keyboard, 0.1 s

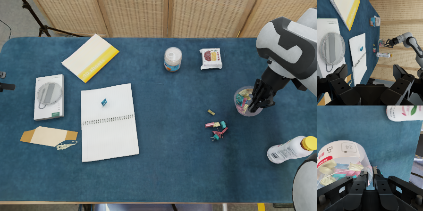R 324 701 276, -26 87 -42, -7 -45 -89, 8. L -525 666 357, 97 26 0, 26 -97 0, 85. Camera 824, -1 93 37, 100 1 0

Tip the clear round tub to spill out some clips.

R> f4 w1 i1 e2 j3 x8 L> x1
